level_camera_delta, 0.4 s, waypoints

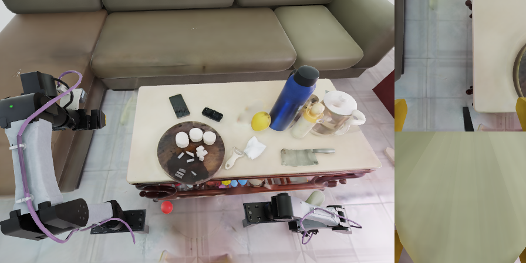R 615 1264 134, 52 83 21, 67 -24 -70, 93. L -382 527 366, -2 88 48, 100 -1 6, 93. Camera 1290, 0 85 53, 100 0 0

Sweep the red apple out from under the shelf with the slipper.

R506496499500500498500 L500500500
